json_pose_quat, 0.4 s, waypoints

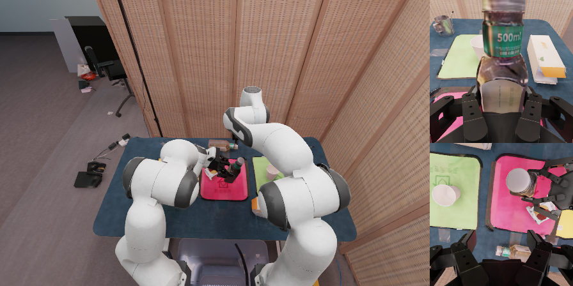R 578 -115 319, 0 1 -100, -14 99 1, 70. L 497 -54 162, -3 -84 -54, -100 2 2, 50. Camera -120 -3 1133, 64 4 -76, 4 -100 -2
{"right": {"position": [0.578, -0.115, 0.319], "rotation": [0.002, -0.071, 0.997, 0.004], "gripper": 0.070}, "left": {"position": [0.497, -0.054, 0.162], "rotation": [0.347, 0.618, -0.625, 0.328], "gripper": 0.050}}

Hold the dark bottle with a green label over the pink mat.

{"right": {"rotation": [0.003, -0.076, 0.997, 0.002]}, "left": {"position": [0.565, -0.066, 0.156], "rotation": [0.405, 0.578, -0.580, 0.406], "gripper": 0.011}}
